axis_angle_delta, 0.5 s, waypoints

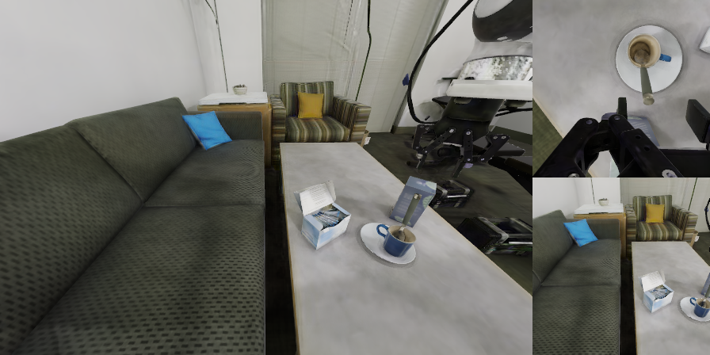R 635 -1 245, -16 17 -97, 74 68 0, 60. Camera 363 458 454, 83 -14 -55, -17 -99 -2

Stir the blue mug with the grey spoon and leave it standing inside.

position: 0.9 -0.2 0.0; rotation: -0.41 -0.62 -0.68 1.6; gripper: 6.0
